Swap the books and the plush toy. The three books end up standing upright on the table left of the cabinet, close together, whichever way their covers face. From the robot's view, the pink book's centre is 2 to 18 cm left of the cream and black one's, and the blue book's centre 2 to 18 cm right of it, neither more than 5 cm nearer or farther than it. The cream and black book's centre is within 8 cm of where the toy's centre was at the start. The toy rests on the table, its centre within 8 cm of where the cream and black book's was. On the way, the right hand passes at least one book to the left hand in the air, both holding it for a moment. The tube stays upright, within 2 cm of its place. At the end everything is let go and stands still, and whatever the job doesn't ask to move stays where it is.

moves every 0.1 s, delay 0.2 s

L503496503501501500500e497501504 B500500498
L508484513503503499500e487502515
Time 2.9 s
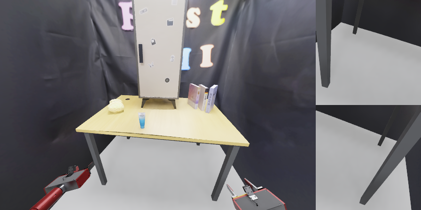C525 R604653338499536593594470513091e629648198 L394648358501534594596472509092e399662222 E500524

L519471525506507498500e474503531
L529458533509510498500e462501544
L537447536509513499500e452496558
L541441536509515500500e444488570
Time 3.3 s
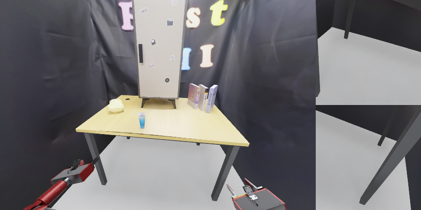C525 R604653338499536593594470513091e629648198 L403637368511526596595469498092e389662234 E500524

L542439533509515502500e438476576
L539440529507515505500e434462579
L531445524505513507500e432446578
L519450521504510509500e431431571
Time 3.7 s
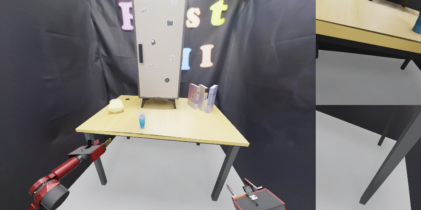C525 R604653338499536593594470513091e629648198 L423612382533516593592472472092e365651263 E500524

L503458519502506511500e435418559
L486462518500501512500e439408546
L468465518500495512500e444403530
L451465518500491511500e450402513
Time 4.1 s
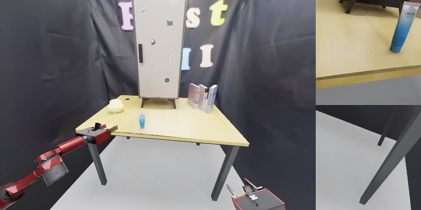C525 R604653338499537593594470513091e629648198 L427597389541519589591484462092e340625287 E500524

L439466515499488509500e457407497
L431465511500485507500e465415485
L428464506501484505500e472427477
L431466501501485503500e478440472
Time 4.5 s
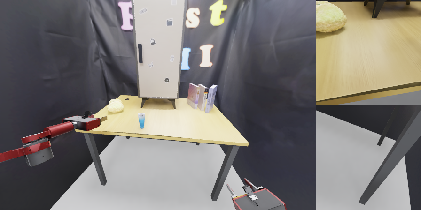C525 R604653338499537593594470513091e629648198 L406585396525526593597496476092e320586292 E500524

L441471498501487501500e484455473
L455477496502490500500e490468478
L474486497502494500500e494482487
L490493498e498493495
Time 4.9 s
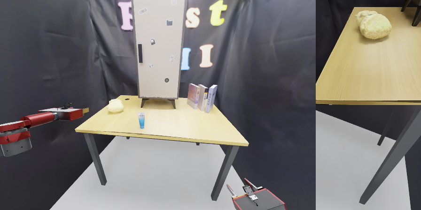C525 R604653338499537593594470513091e629648198 L380574397504526596600500496092e312563282 E500524

L498496499
L500497499
L500497499
L500497499
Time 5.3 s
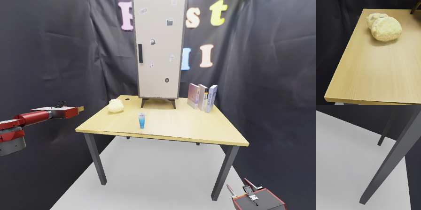C525 R604653338499537593594470513091e629648197 L375572396500526597600500500092e310559279 E500524

L500498499
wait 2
Le500491500
Le500485500
Le500484500
Le500485501
R500502500 L500503500e500486501
R500506499 L500505500e500487501
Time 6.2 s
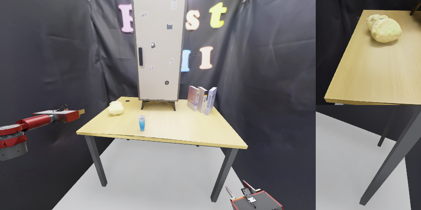C524 R606657334499536593595470513091e629645191 L377575392500525597600500500092e312559275 E500524

R499508499 L500507499e500488501
R500509499 L500509499e500489501
R499508499 L501509500e501490501
R499509499 L501509499e501490502
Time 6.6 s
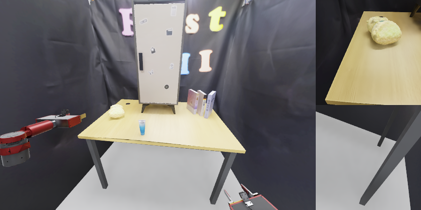C524 R606665340498536593595470514091e630645195 L376583396499525597600500501092e313563279 E500524

R499509499 L501509499e501490501
R499510499 L501510499e502490501
R500510499 L501510499e502490501
R499509499 L500510499e502490501
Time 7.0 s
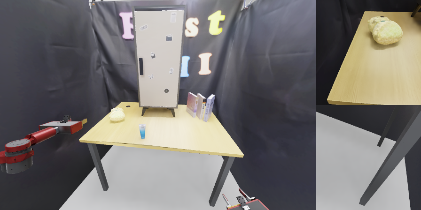C524 R605675339499536593595470513091e626645194 L375593397500525597600500500092e311567280 E500524

R499510498 L500510499e502490501
R500510499 L501510499e503491502
R499510499 L501510499e503491501
R499510499 L501510499e503492501
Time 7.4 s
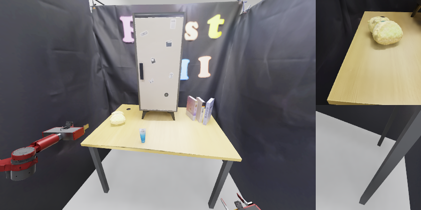C524 R604686336500537593595470512091e621646192 L375603398501525597600500499092e310572282 E500524

R499510499 L500510499e504492501
R499510499 L500510499e504492501
R499510499 L501510499e504493501
R500509499 L501511499e505493501
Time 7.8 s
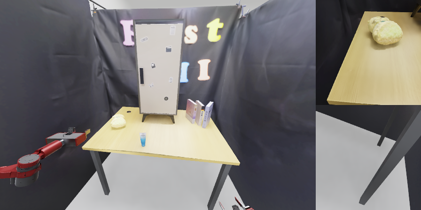C524 R604694335500537593595470512091e620647192 L375612397501525597600500499092e311576281 E500524

R499509499 L500510499e504494501
R500511499 L500510499e504495501
R499511499e494481511 L500512499e505495501
R500507499e494480510 L501508499e505493501
